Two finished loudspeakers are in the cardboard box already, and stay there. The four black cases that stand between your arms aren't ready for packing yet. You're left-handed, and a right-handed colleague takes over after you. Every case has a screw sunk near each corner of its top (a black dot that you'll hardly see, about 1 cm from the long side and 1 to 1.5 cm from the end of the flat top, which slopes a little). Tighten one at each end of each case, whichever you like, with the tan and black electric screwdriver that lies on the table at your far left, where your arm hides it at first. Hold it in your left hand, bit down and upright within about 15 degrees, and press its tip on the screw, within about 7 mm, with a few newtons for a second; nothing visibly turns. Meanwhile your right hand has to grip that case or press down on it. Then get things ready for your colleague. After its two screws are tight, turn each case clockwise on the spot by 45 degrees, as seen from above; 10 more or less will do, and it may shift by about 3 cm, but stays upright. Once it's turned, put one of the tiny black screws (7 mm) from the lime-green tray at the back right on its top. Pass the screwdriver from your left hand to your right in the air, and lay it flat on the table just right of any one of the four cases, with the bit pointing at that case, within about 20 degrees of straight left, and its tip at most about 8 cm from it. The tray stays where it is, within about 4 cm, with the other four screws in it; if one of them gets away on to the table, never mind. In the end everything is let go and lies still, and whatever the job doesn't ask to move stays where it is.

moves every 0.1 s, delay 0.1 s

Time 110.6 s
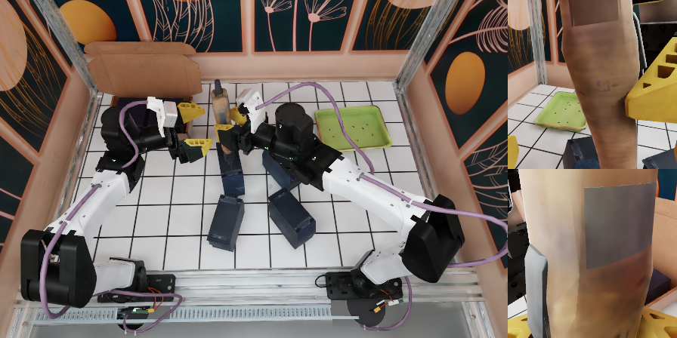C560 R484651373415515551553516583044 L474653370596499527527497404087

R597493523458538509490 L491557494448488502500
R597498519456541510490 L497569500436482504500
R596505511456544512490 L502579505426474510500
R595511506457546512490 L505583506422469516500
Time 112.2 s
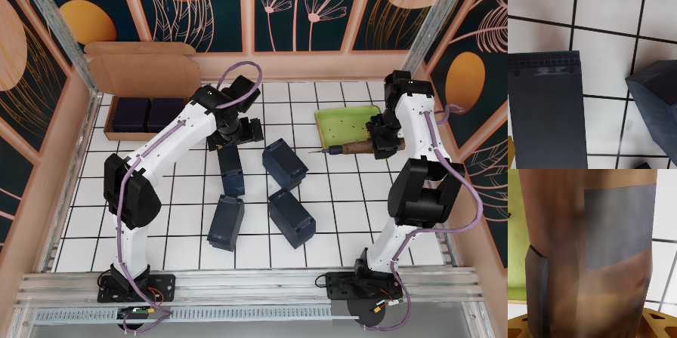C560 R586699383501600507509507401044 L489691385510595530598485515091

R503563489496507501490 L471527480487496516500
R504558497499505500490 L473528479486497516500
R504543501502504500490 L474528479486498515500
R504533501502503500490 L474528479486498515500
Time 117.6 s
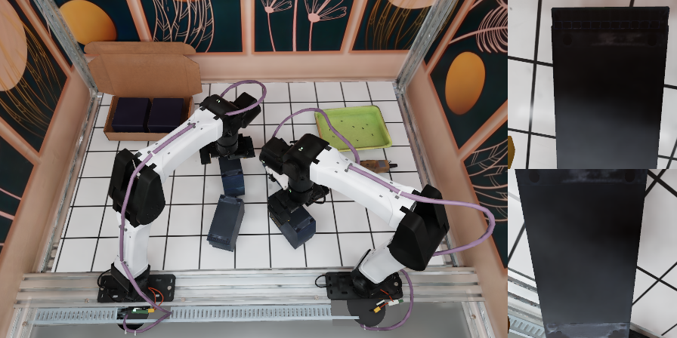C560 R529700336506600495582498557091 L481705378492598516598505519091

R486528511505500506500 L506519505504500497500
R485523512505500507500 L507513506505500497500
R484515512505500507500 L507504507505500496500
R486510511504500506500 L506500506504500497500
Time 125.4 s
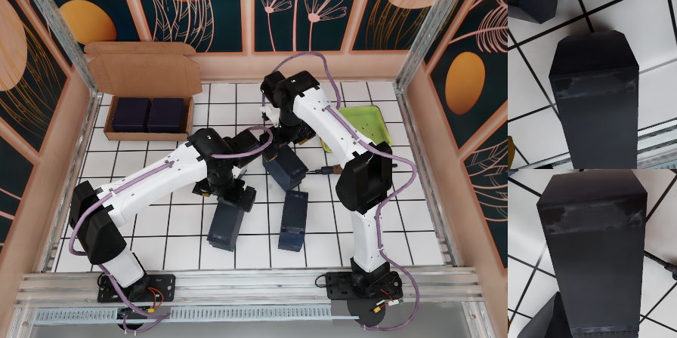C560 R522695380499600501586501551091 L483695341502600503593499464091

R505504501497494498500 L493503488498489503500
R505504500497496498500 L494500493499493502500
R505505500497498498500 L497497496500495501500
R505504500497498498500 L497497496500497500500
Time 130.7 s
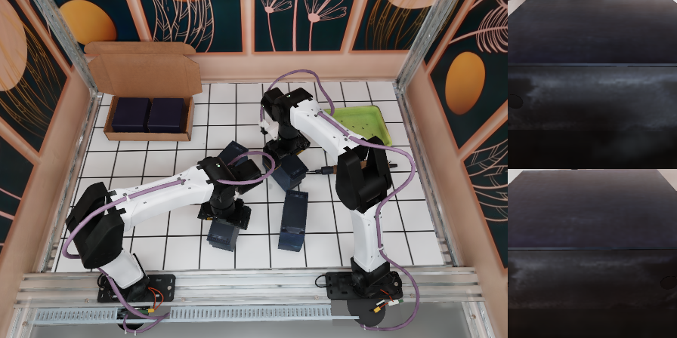C560 R523711381500600498581501559068 L482713334499600500597501475067

R500502499500500499460 L499500500500500500460
R499501500500500499460 L500500500500500500460
R500501500500500499460 L500500500500500500460
hold
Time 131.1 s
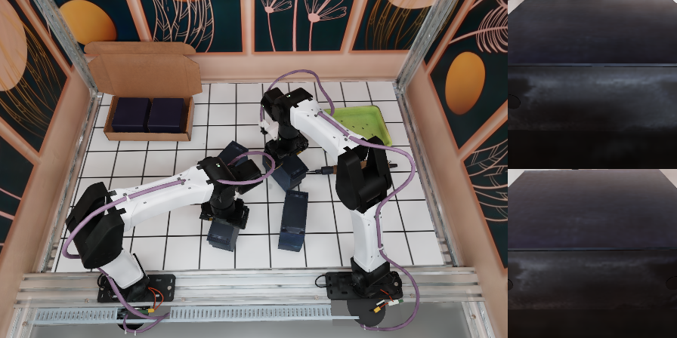C560 R523711381500600498581501559062 L482713334499600500597501475062

L500499500
R501498500 L500497500
R501495501 L500494500
R500488501501502500490 L500488501500501499490
R500481502501503500490 L501482501501502499490
R500477502501510501490 L501477501501509499490
R500475501501517501490 L503473502501515498490
R502482498500528500490 L504474503502525497490
R502487496499537500490 L504478503502533497490
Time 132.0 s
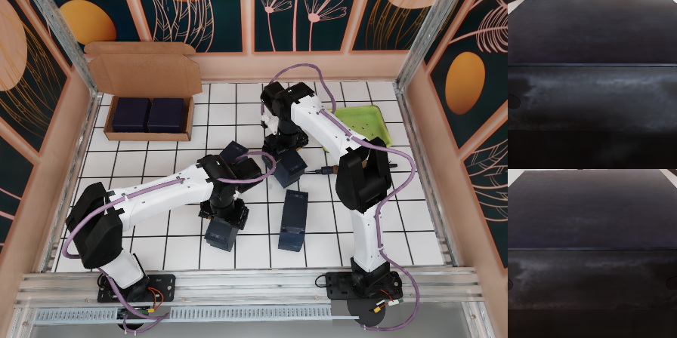C560 R522706383499600501586501552062 L481710333498600499594502466062

R503491496499544500490 L503482502502540498490
R503491498499548500490 L503483502502544498490
R502494499499544500490 L504486502502542497490
R502497499499540500490 L505489502502539497490
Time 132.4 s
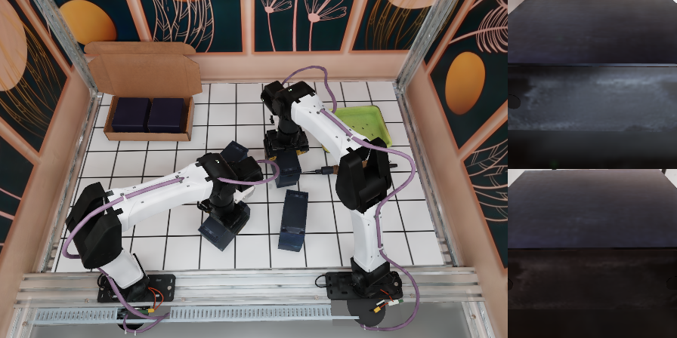C560 R523706382499600500599501516062 L481709333497600499576501435062

R502504498499530500490 L505495502501530497490
R502510498499522499490 L504501501501522497490
R502515498499514499490 L504506501501514498490
R500516500500509499490 L504510501501508498490
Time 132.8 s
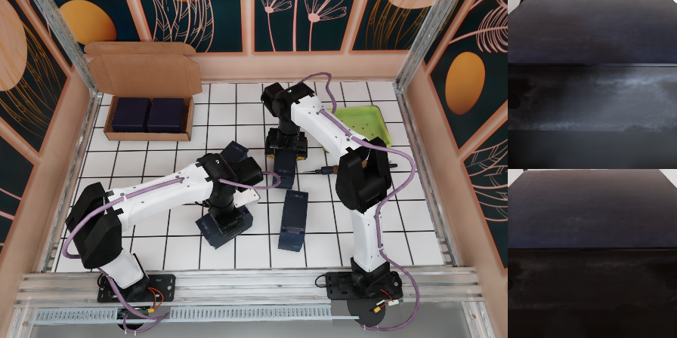C560 R523707381500600498599499489062 L481710333497600499555501416062

R499513503501505500490 L506507503501504497490
R498510504502503501490 L508505503501502496490
R499506504502503501490 L508503504501501496490
R499504504 L507503503501501496490
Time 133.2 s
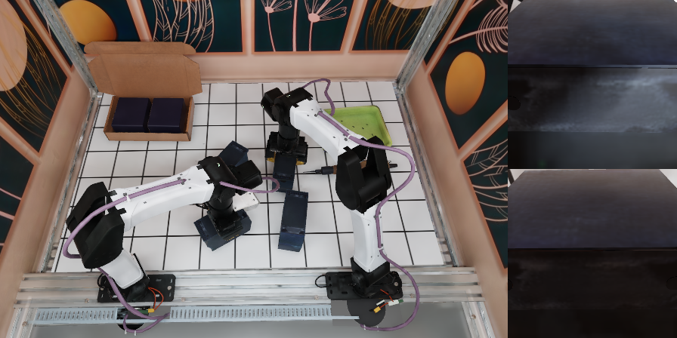C560 R524711380501600497599498485062 L480712333495600498551501414062

R499504503501502500531 L508503503501501496530
R499504502501502500531 L508503503501501496530
R499504503501502500527 L508503503501501496526
R500504501 L507500503501501497500
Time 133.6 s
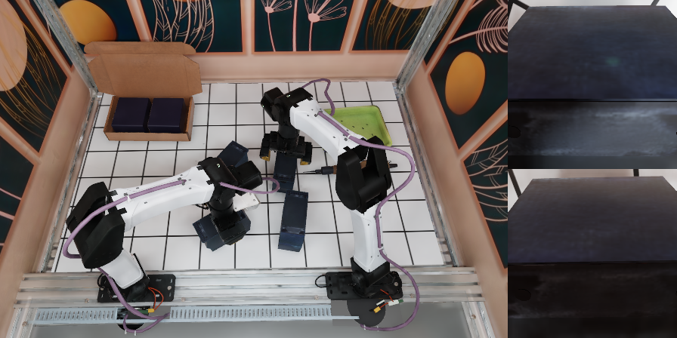C560 R523711381500600498599499484091 L480713333497600499551501414090

R501502501 L505500502
R501502500 L503500500
R501502500
R501502499
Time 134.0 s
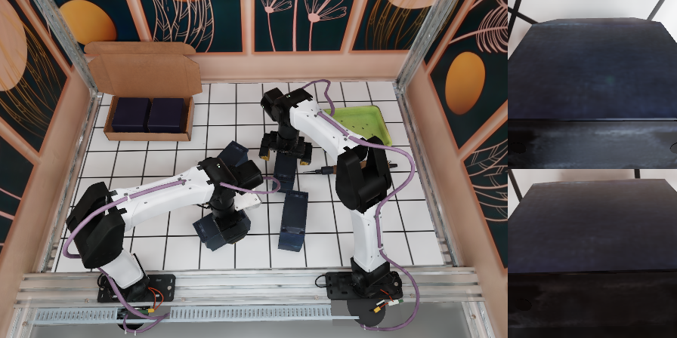C560 R523711381500600498598500483091 L482713334499600500550501413091

hold
R501496499 L500494499
R501491500 L500488499
R501478500 L499474500500499500500
R501465501501499500500 L498460501500498499500
R508453506503492502460 L487447508501493497500
R516449509504486502460 L473442513502488497500
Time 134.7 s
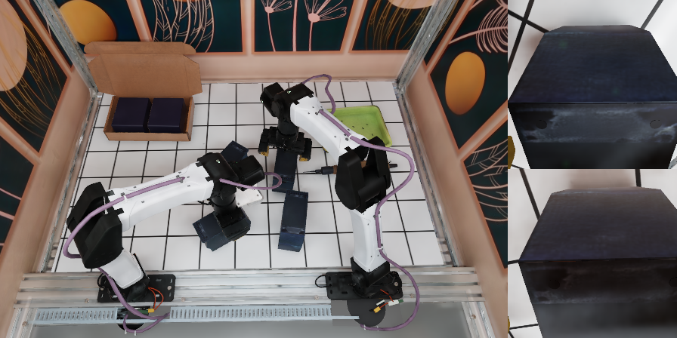C560 R522706383499600501599502483082 L483708335500600501550501413091

R532455520507472503460 L451443523505478494500
R543461531510460504471 L437444529508471490500
R554479539510448501481 L424455532511465488500
R556488545511439501495 L419466533514463487500
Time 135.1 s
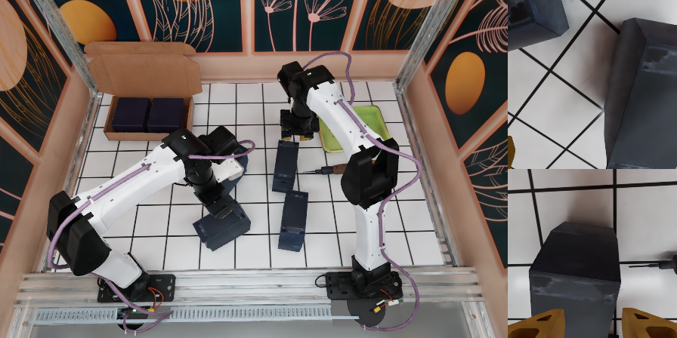C560 R533696393496599509600504504027 L470693346507599509569502427091

R552505546510434500500 L416484529515462489500
R548523547510432499500 L418495529517462489500
R542537544509434499500 L428497529520466491500
R539540546511437500500 L436495529522469492500
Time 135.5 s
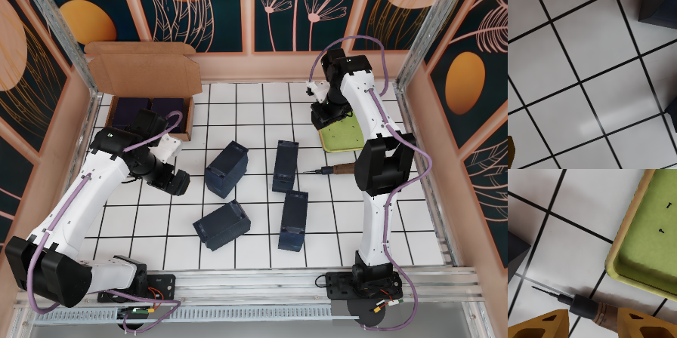C560 R555700406493599510585501553025 L440690354506597524594502466091

R530535540512446501500 L455491526521479494500
R523528536512453502500 L468490522519485496500
R509514528511465503500 L485488517515493497500
R500506521509475504500 L495487512512498498500
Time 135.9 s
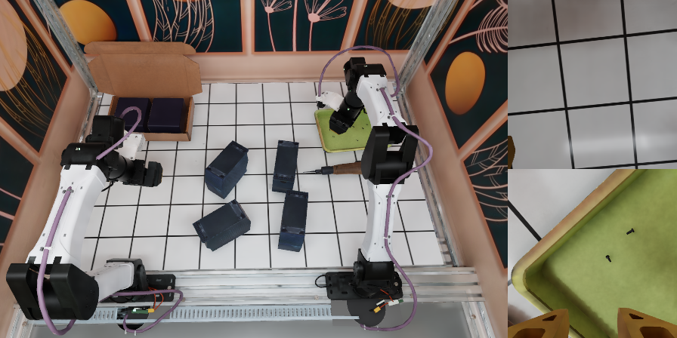C560 R569715415490599509553498585025 L423692359501593537600502492091

R494498516508484504500 L500486509510500498500
R492493513507489505500 L501487507509500498500
R492492511506493505500 L501488505508500498500
R492492509505494505500 L501489505507500499500
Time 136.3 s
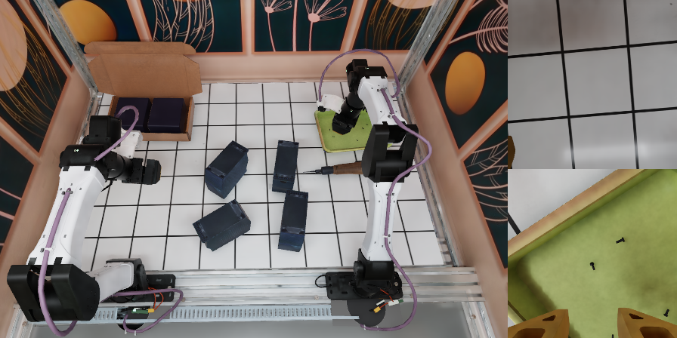C560 R570717417489599510541495591025 L423692361502592540600501493091

R492492508505495505500 L500490504506500499500
R492492508504496506500 L500494503504500499500
R494493507504497505500 L500497502
R496493505503498503500
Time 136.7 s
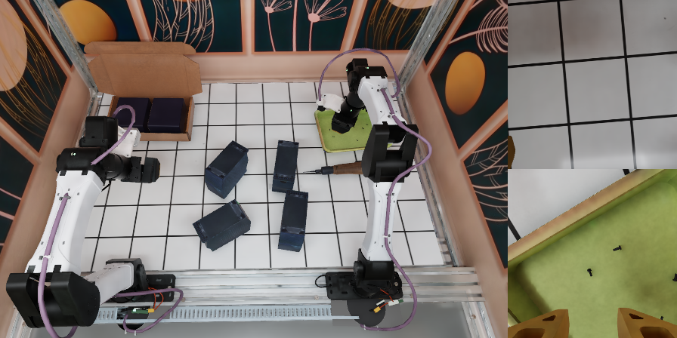C560 R568717418486598513538494592025 L423689362503589545600500493091

R498498502
R500499500
hold
hold
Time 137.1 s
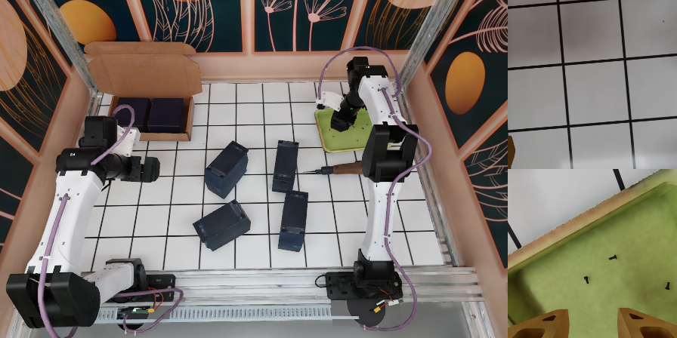C560 R567716419484598514537493593025 L423689362503589546600500493091

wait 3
R501504499498499500500
R500509499497497500500
R500518499495495499500
R500530497492493499500
R499537494490492499500
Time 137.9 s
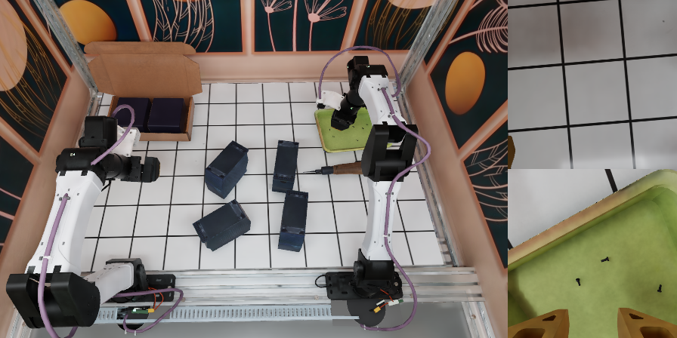C560 R568717421484598514535492593025 L423689362503589546600500493091

R499539491489492499500
R499530490490494499500
R499522490493496500500
R499515490494498500500
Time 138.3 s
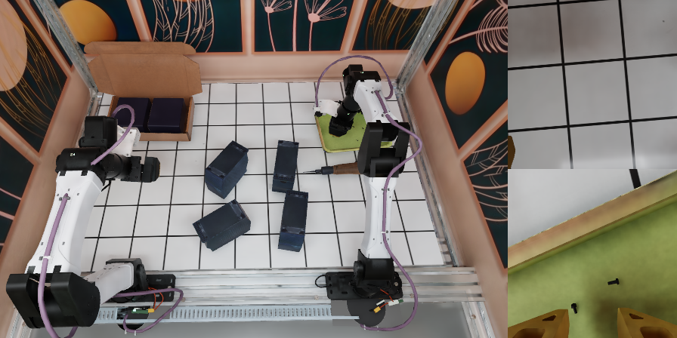C560 R568728421484598508529497596025 L423689362503589546600500493091

R499513489495498500500
R499514489495499500500
R499514490495499500500
R499511492496499500500
